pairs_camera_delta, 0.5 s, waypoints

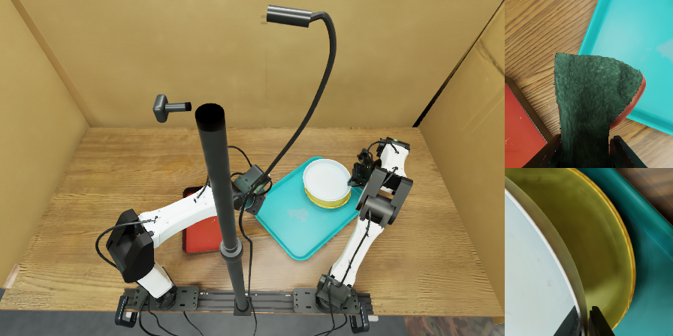R 375 60 1067, -39 42 82, 90 36 24, 3. L -3 102 919, 20 12 97, 86 45 -23, 29. Camera 994, -2 -57 -82

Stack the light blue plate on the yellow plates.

R: position x=+9 y=+20 z=+22 rotation rx=-3.4 ry=+2.1 rz=+0.3 grip=-3 | L: grip=-29
